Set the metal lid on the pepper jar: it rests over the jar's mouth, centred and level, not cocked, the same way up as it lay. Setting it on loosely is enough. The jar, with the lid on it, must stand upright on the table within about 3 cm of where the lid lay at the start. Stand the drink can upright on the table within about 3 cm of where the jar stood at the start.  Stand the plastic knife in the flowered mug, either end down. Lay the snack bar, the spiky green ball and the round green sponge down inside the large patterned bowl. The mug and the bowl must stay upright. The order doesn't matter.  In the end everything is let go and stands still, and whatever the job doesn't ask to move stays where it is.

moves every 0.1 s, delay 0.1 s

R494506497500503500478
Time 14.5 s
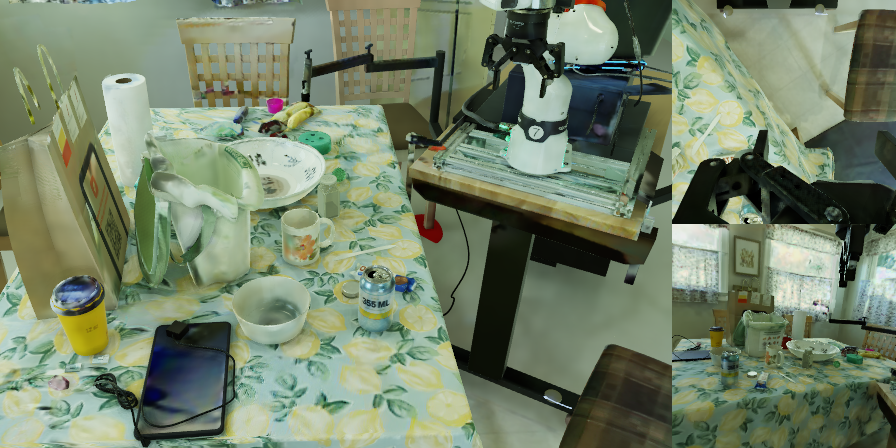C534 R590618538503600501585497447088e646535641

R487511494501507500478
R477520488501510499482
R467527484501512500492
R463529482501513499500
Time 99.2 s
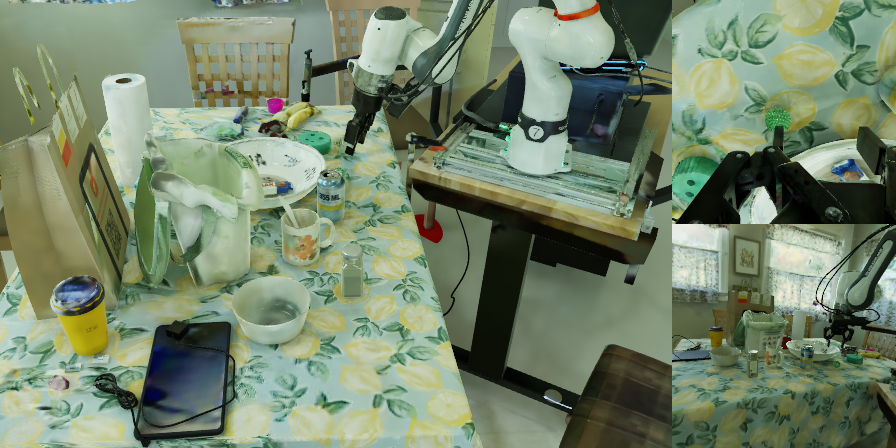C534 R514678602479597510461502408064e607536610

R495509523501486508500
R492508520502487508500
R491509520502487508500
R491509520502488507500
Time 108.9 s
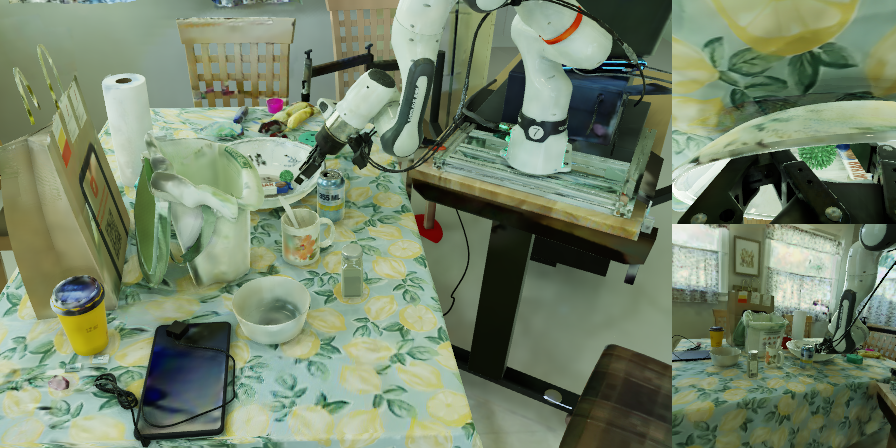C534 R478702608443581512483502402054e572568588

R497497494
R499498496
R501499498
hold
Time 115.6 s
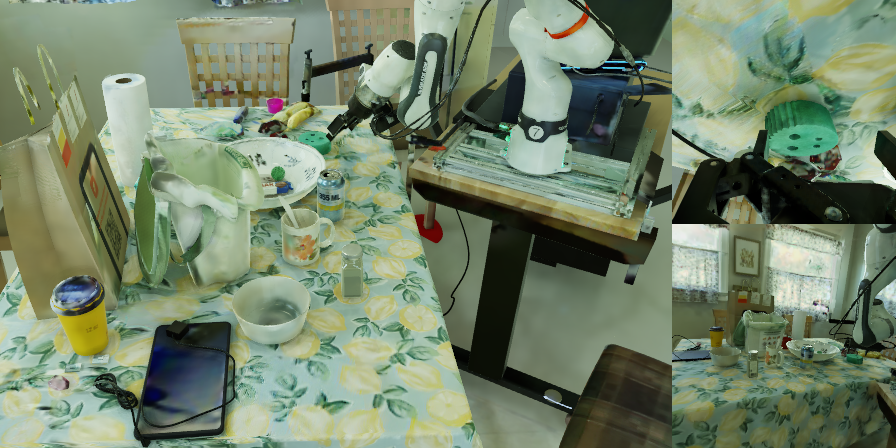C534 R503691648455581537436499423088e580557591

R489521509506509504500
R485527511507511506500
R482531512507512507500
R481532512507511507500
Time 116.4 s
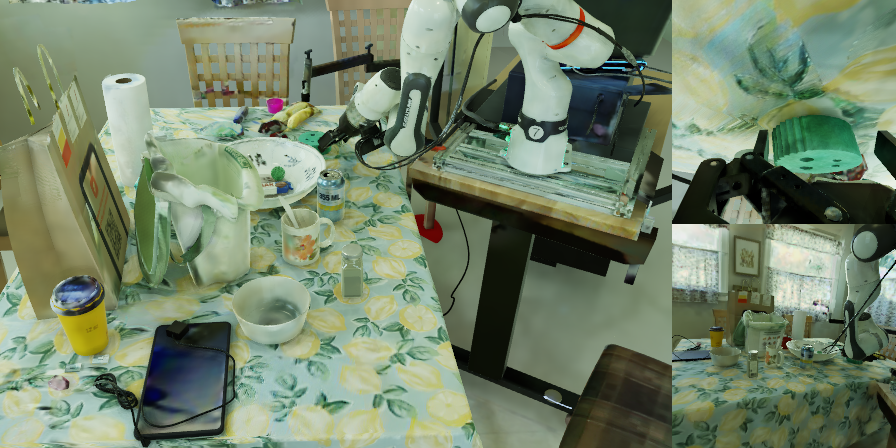C534 R498703654457575549426501433088e572575580

R488511509501503503500
R489510509501503503500
R489508511500503502500
R489508511500503502500
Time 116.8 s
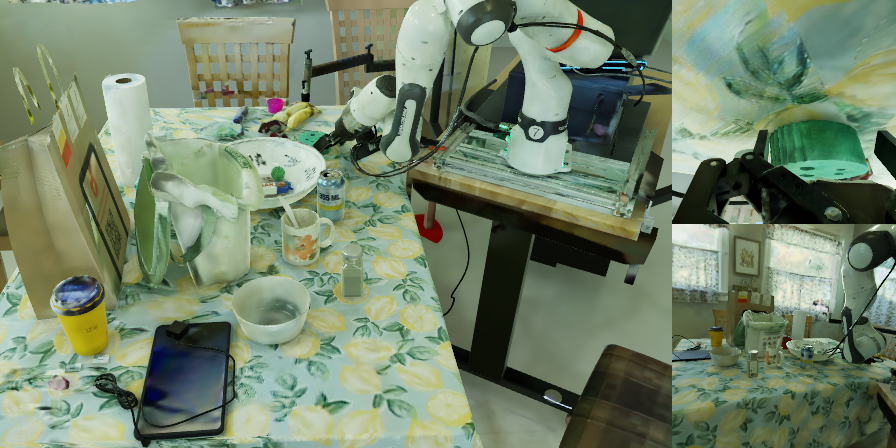C534 R495706656456574551426502433088e570580579

R489507510499502502500
R489507510
R489506510e493511504
R488505510e494510503
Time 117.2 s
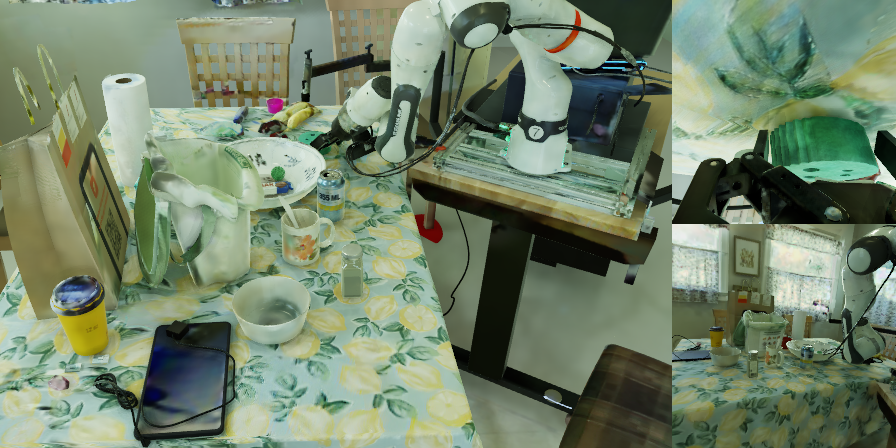C534 R492707659456574551425501434088e567582581

R489504511
R489503511
R491503508
R492503508
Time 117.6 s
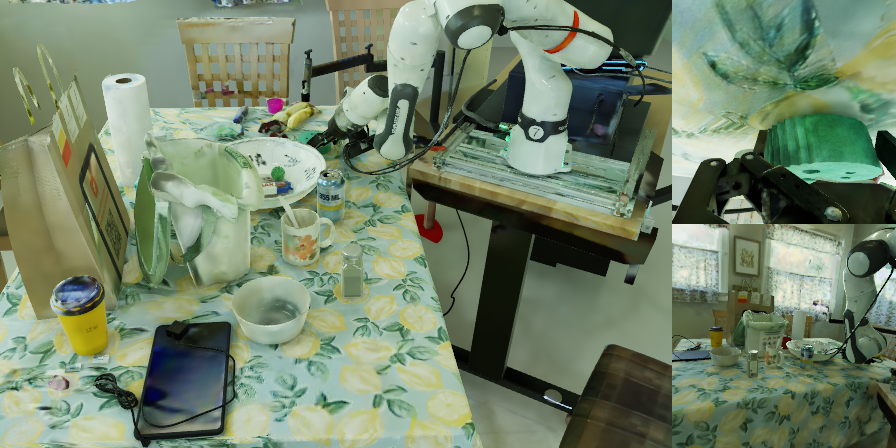C534 R490707661456574551425501434088e566583583

R492503508
R493503508
R492503509
R492503509
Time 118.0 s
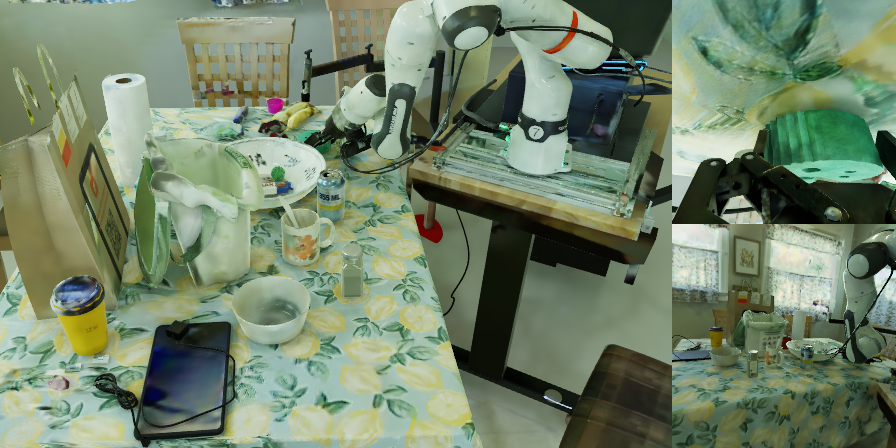C534 R488708663455574551425500433088e565584585

R493503507
R495503505
R497503503
R498503502
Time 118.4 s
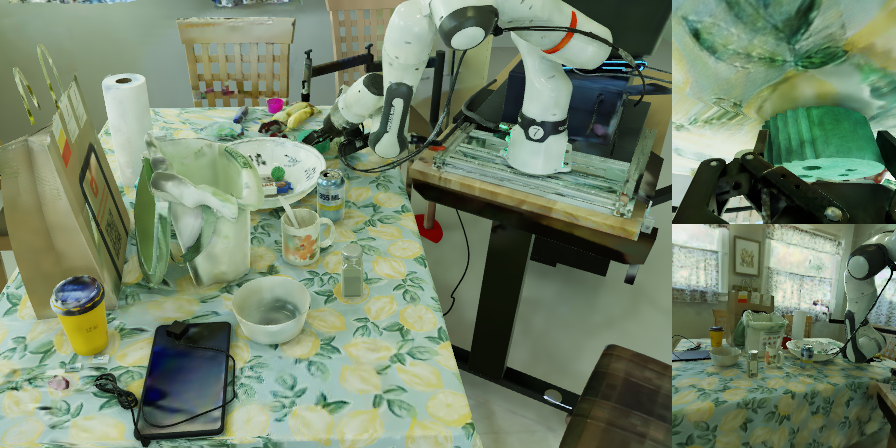C534 R487707665455573551425500433088e564584586

R499503501
R499503502
R500502501
hold
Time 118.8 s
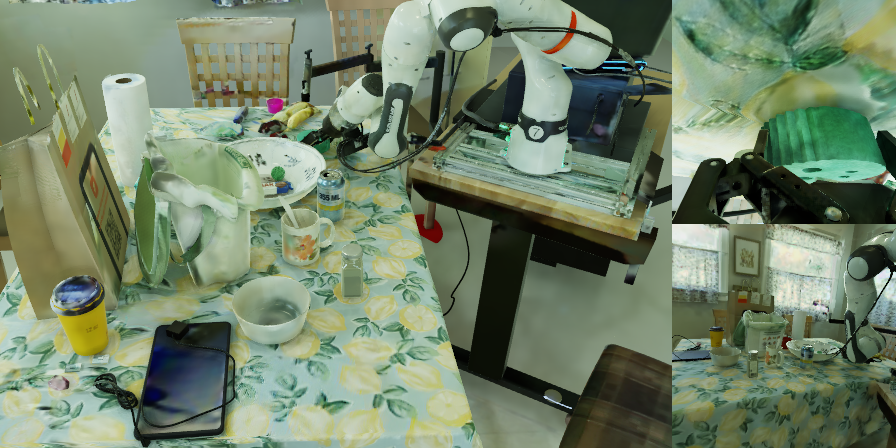C534 R486708665455574551425500434088e564585586

hold
hold
R501499498
hold
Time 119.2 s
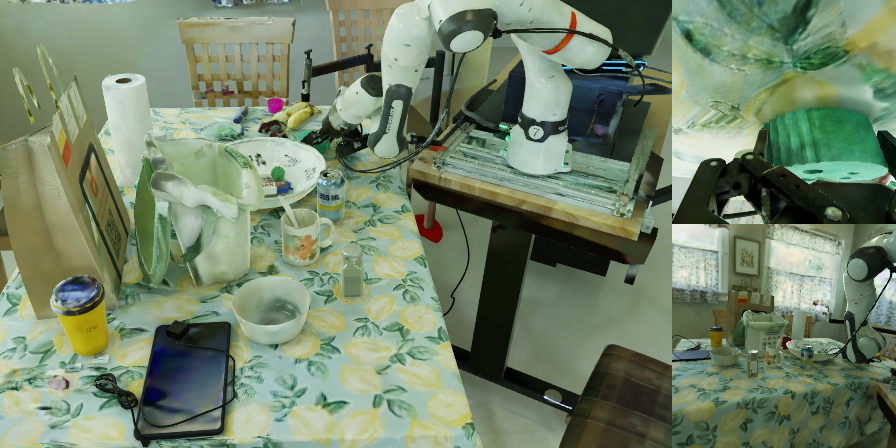C534 R486708666456574551424500435088e564586586

hold
hold
hold
hold
R502500501500501500460
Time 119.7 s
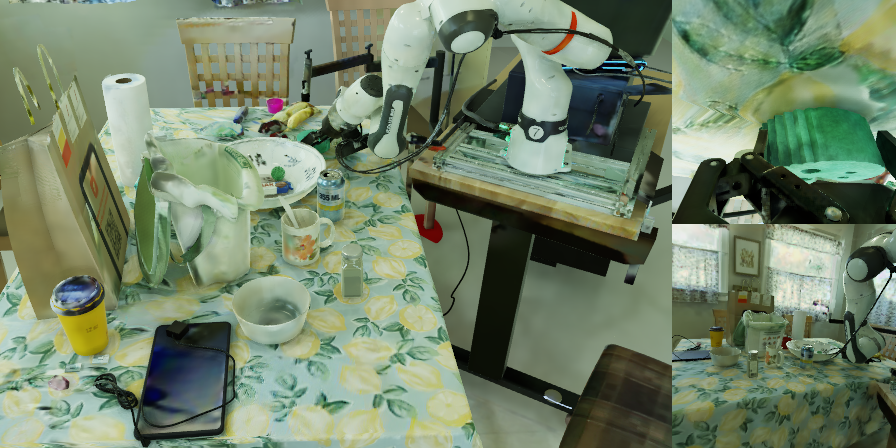C534 R486708665456574551424500435088e564586585

R502500500500501500460
R501500500500500500460
R501500500500500500460
R501500500500500500460
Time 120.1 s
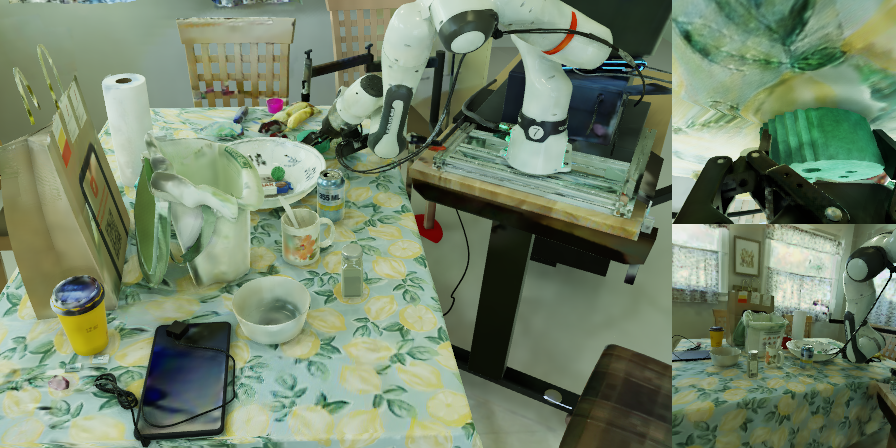C534 R486708665456574551424500435082e564586585

R501500500500500500460
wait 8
R502493496
R506486492
R512472484
R518459477
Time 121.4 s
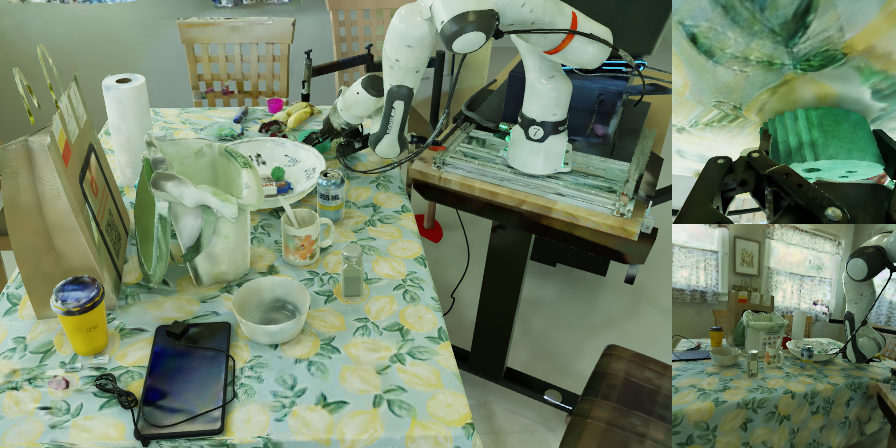C534 R487707665456573552424501435082e565585583

R523448466500500501490
R528443459500500500490
R526452453500499499490
R522463450500499499490
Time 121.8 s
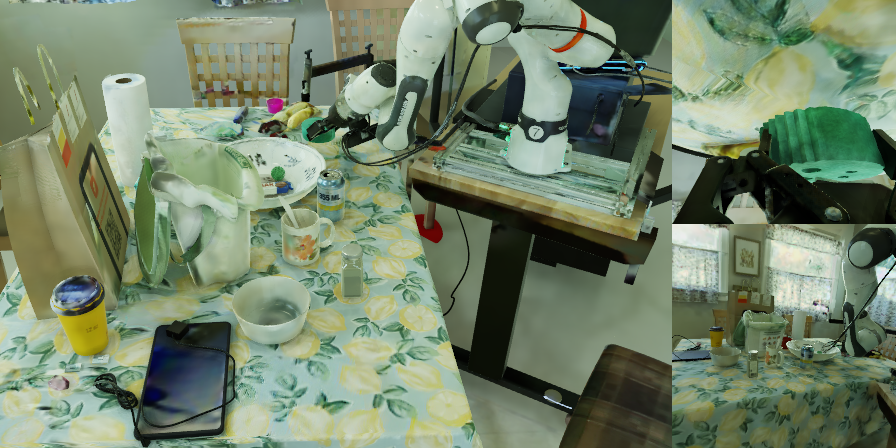C534 R491694657454570554424499435082e575577574

R516473453501499499490
R508481455
R500485457502498499490
R494487457
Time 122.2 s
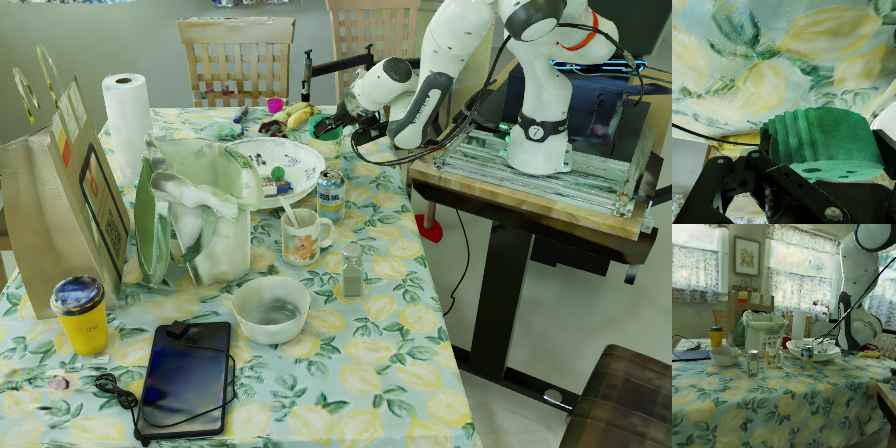C534 R495686641453570553424499435082e590572562

R492490470
R486490471
R479491469
R474490463
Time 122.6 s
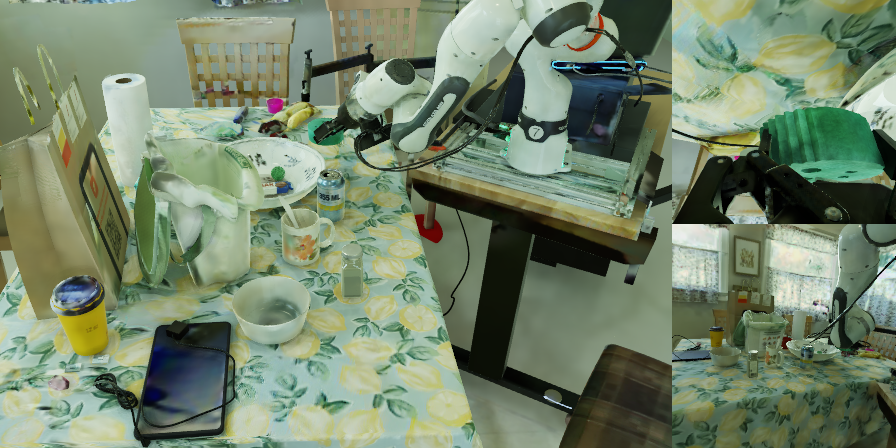C534 R495684629453571553426501433082e600573555

R476491469
R472490470501499502490
R468490471500499501490
R463489469
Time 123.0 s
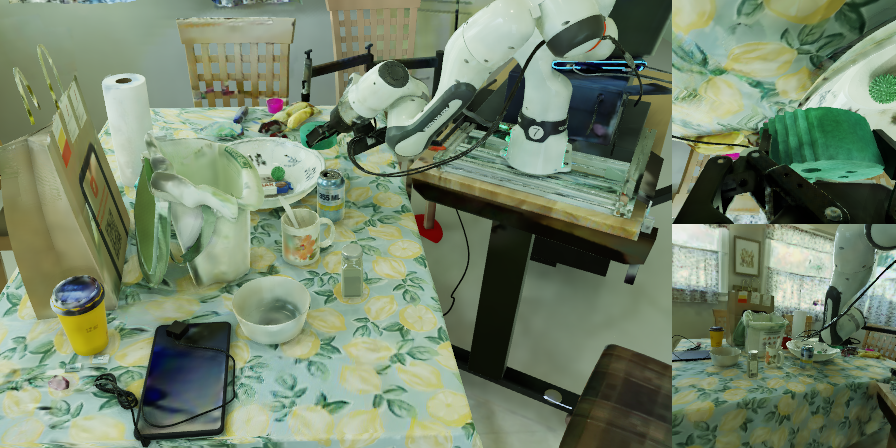C534 R490682619453571552426501433082e605576551

R467490475
R463489476499500499490
R460489476499500498490
R457489476498499497490
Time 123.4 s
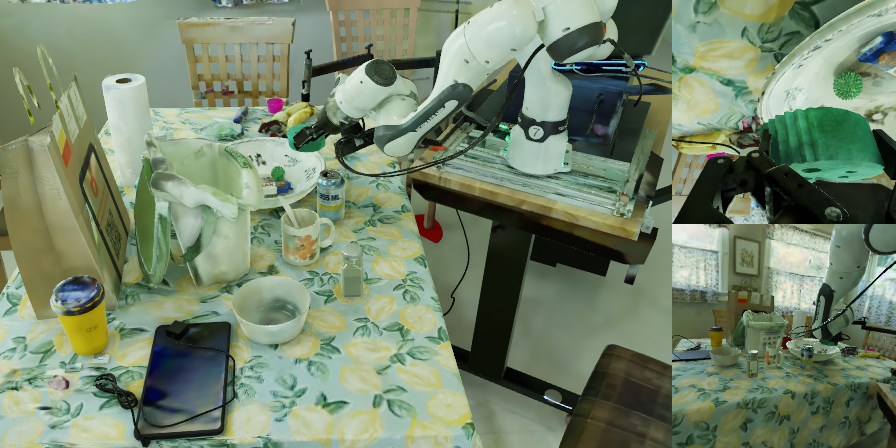C534 R483679611453573551426500433082e605577550

R450491478497499496490
R446494483497499496490
R451496489497499496490
R450506494497498495490
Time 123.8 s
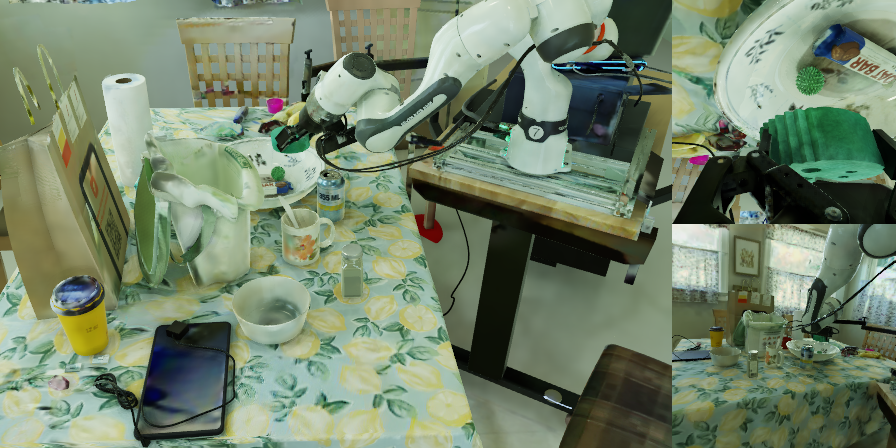C534 R472677604456576548426499433082e601578552

R449515498496498494490
R459516499498497495490
R461522506498497496490
R463529510499497496490
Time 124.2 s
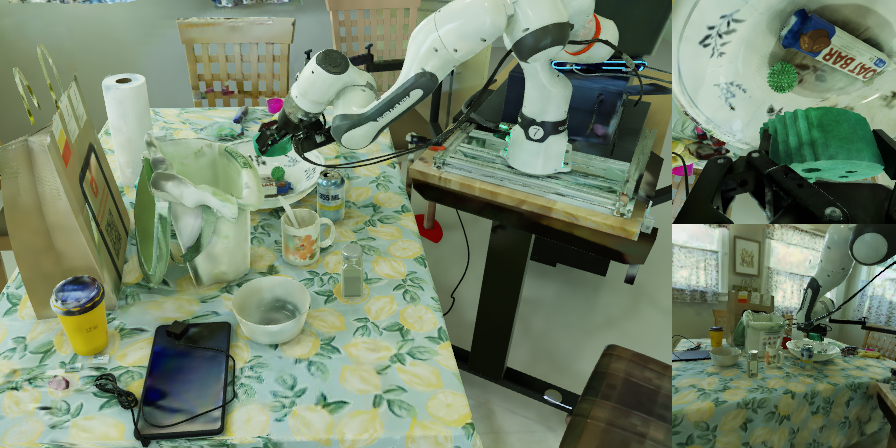C534 R462680603459580544426499433082e591580556

R469528509499497496490
R469532512500497497490
R470532514500497497490
R475526510500497498490
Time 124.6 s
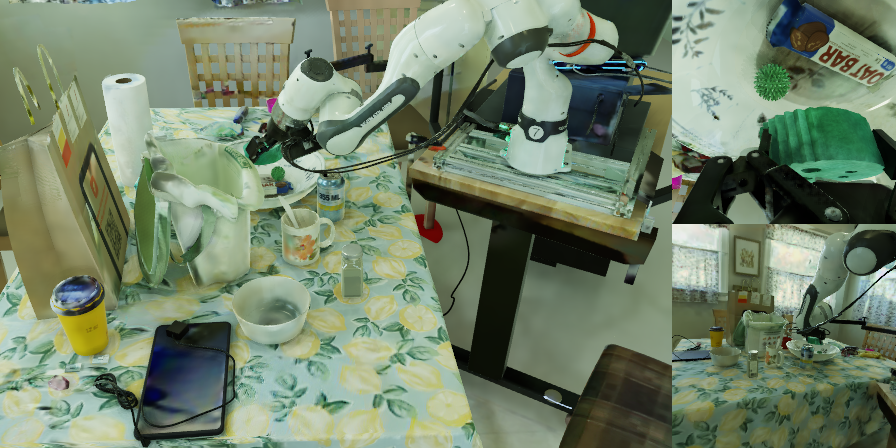C534 R456687606461581543426499433082e583584561

R476525510500497499490
R477522509500496499490
R478520508500496499490
R479518507500496500490
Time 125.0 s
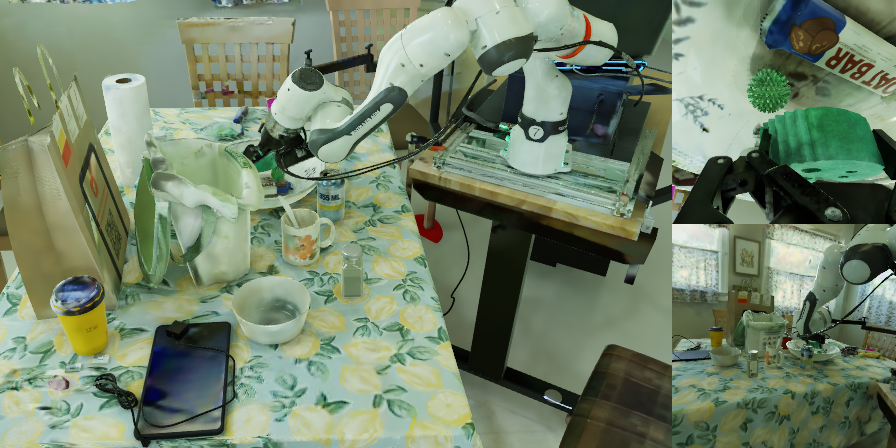C534 R452695610462582543426501433082e578589563

R480516507500497500490
R482514506500497501490
R483513505500497501490
R485510503500497501490
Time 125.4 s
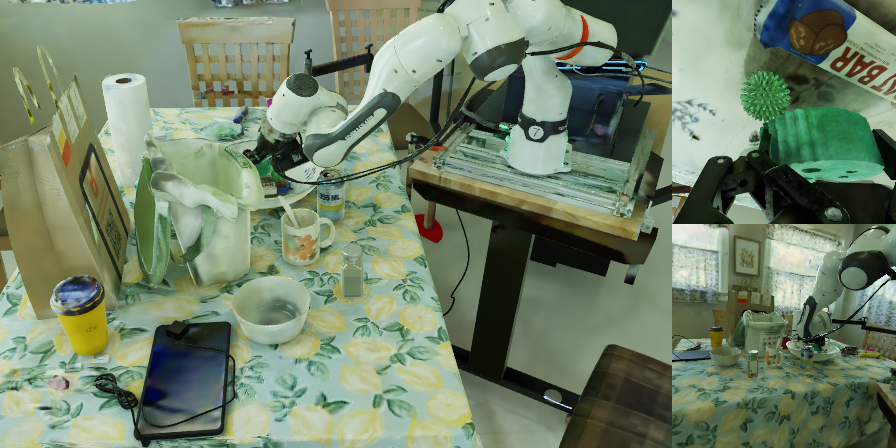C534 R450699612463582543426501433082e575593565

R485509503500497501490
R485510503500497501490
R485511504499497501490
R486510504499497501490
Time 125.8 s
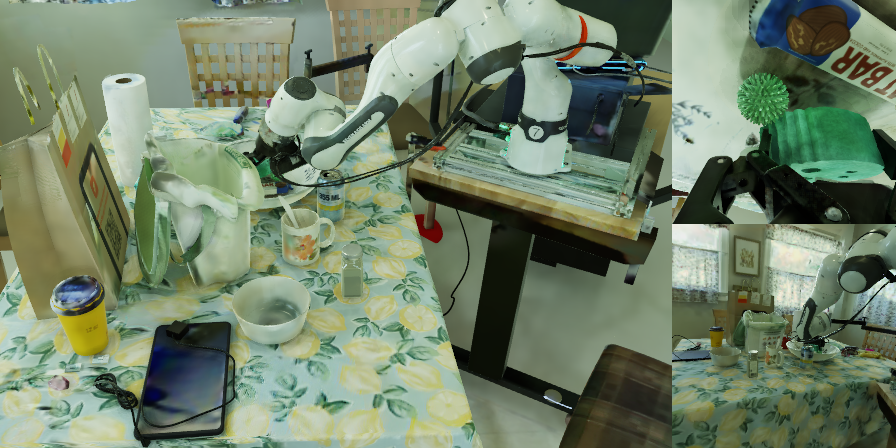C534 R449700612463582543426502433082e573594566

R488507503499497501514
R489505502499497501507
R490504501500497501507
R490504501500497501500
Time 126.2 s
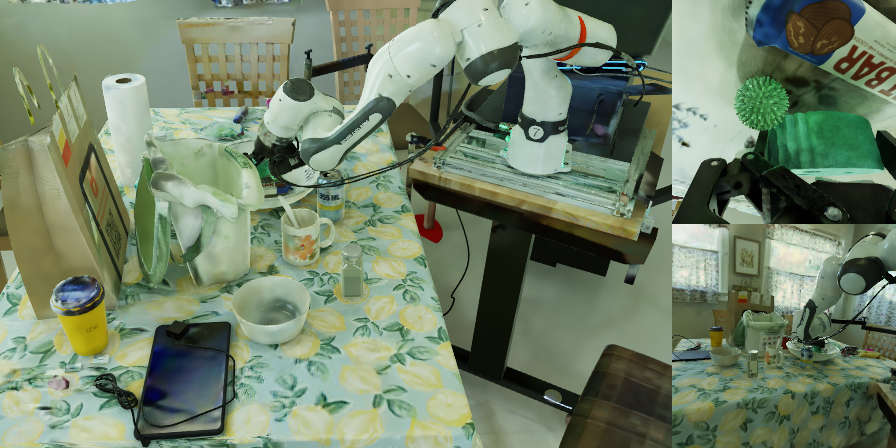C534 R448701613463582543426501433087e572595567

R490504501500497501500
R491504501
R493503502
R496501501
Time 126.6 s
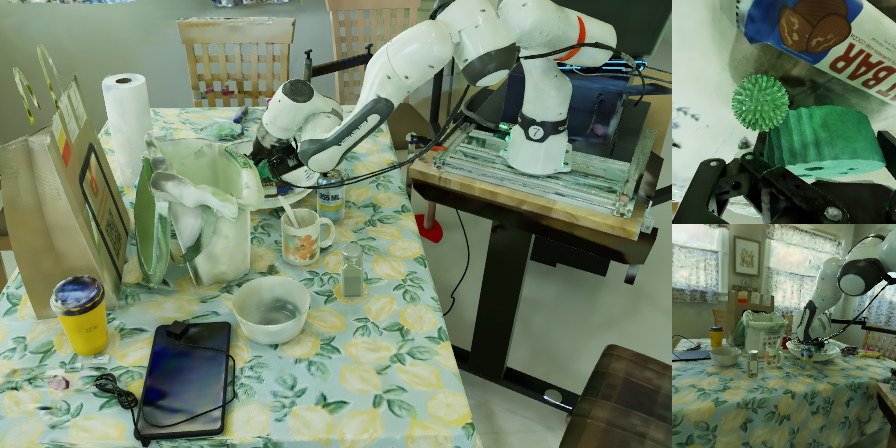C534 R446702613462582542427501432088e571596568

hold
hold
R501499498
hold
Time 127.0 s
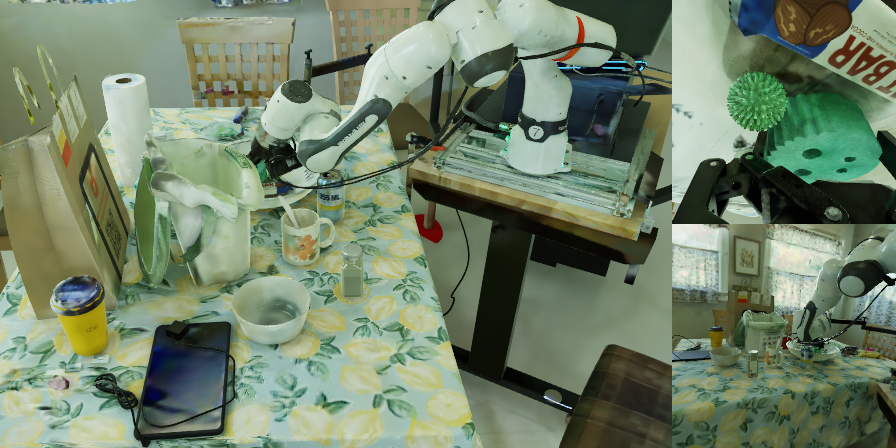C534 R445703613461582542428501431088e571597568

R502499500
R502499500
R502499500
R502499500
R502499500
R502499500
R502499500
R502499500
R502499500
R502499500
R502499501
R502499501
R502499501
R502491501
R501482501
R501468500
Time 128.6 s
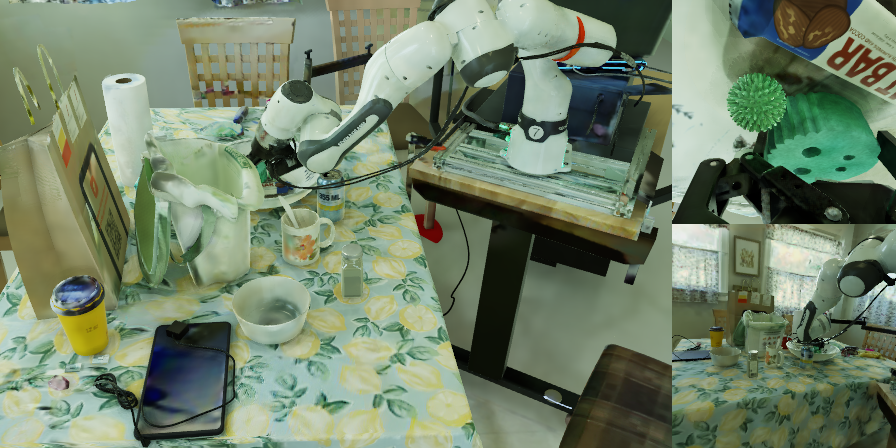C534 R445702613461582542428501431088e571596568

R502458500
R504454499
R506454499
R507459499498500497500
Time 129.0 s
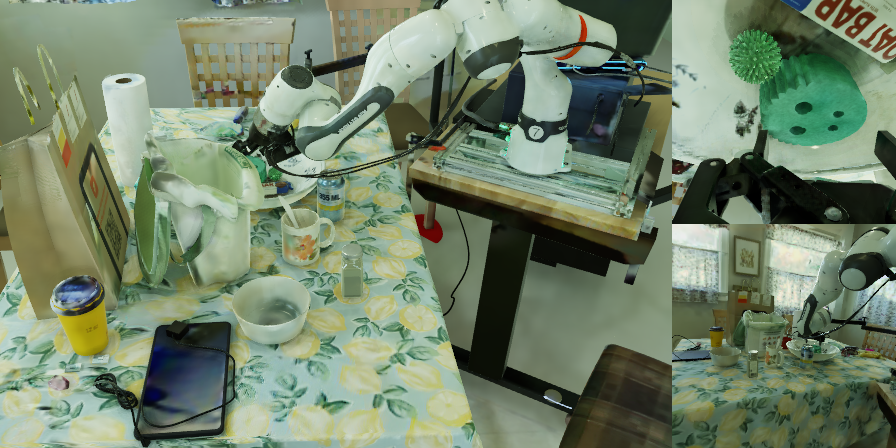C534 R444691614459581543428500431088e573591568

R507464499498500497500
R507470499499500497500
R507474499
R506479499
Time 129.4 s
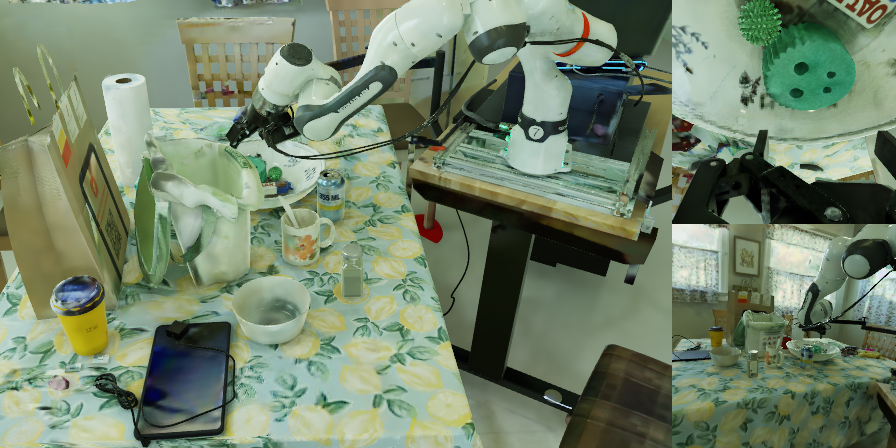C534 R444680614459581542428499431088e576584568

R505483498
R504489499
R504493499
R504496499
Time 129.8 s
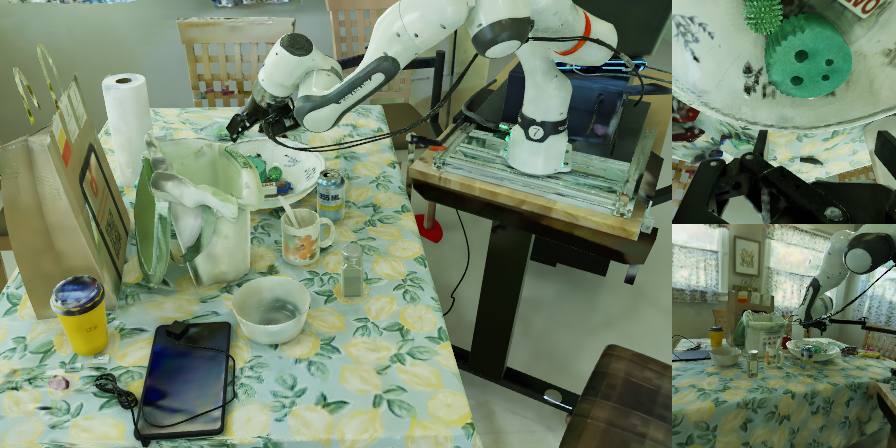C534 R445676613459581542428499431088e577581568

R503497499
R503497499
R502497499
R502497499
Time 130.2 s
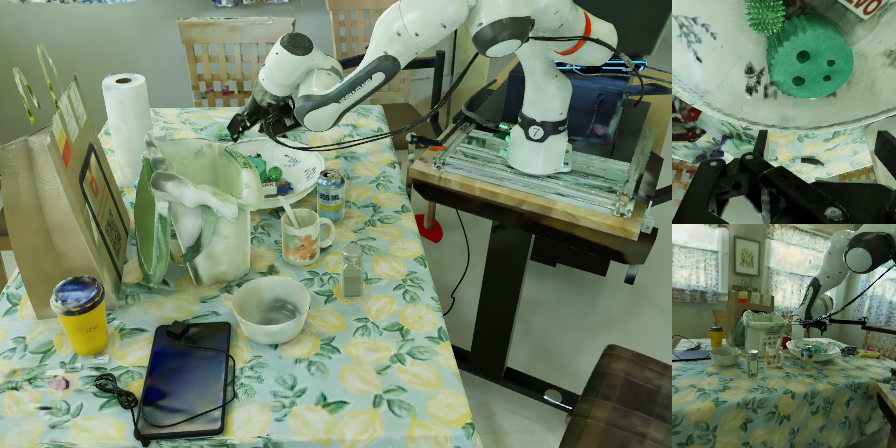C534 R445676613460582542428500431088e577581568

R501497499
hold
hold
hold
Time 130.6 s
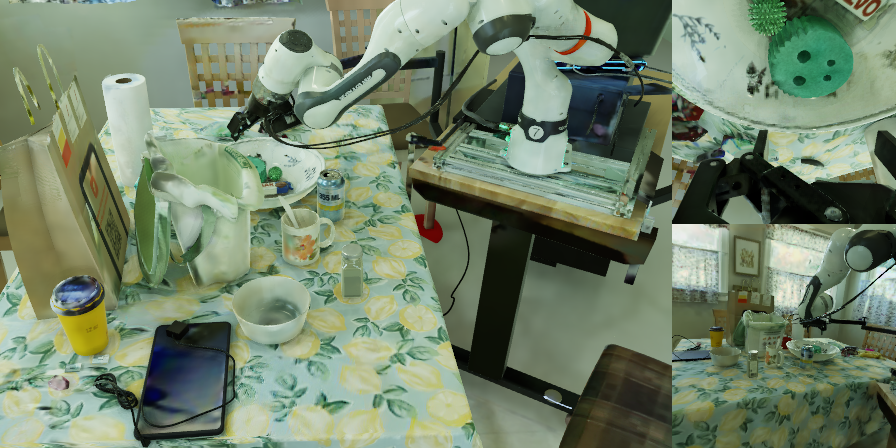C534 R446675613461582542428501431088e578580568

hold
hold
hold
hold
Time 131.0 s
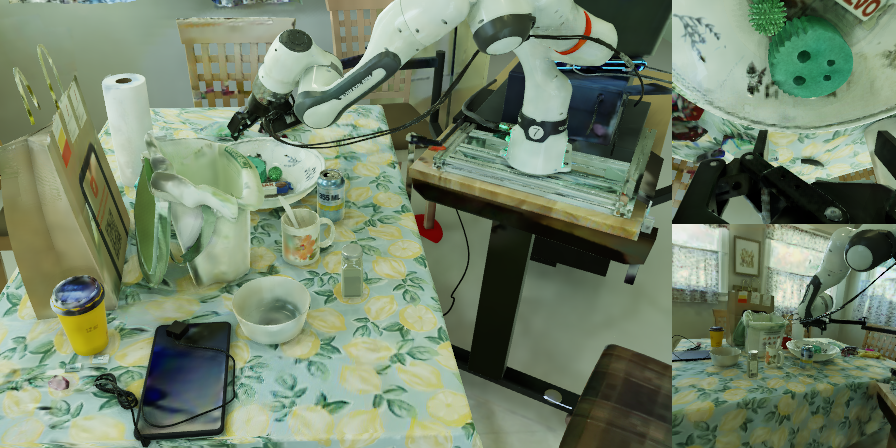C534 R446675613461582541428501431088e578580568

hold
hold
hold
hold
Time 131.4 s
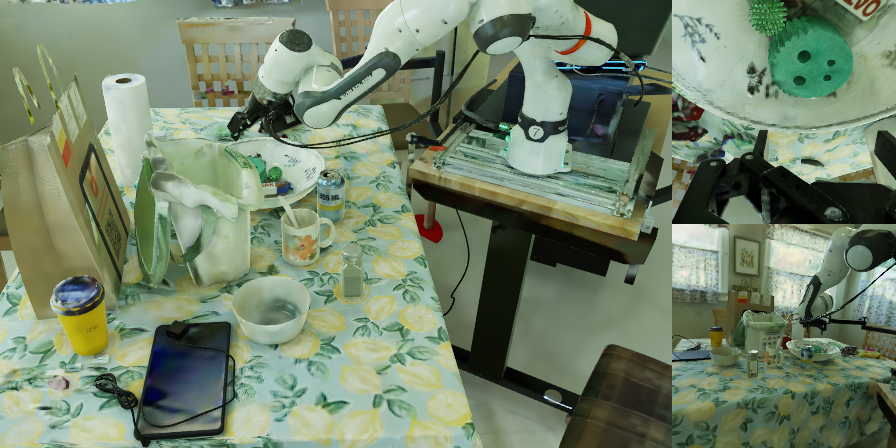C534 R446675613461582541428501431088e578580568

hold
hold
hold
hold
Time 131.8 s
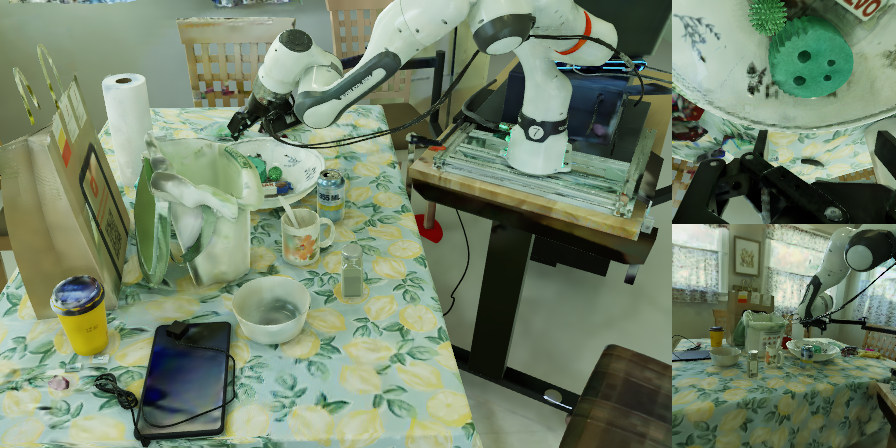C534 R446675613461582541428501431088e578580568

done
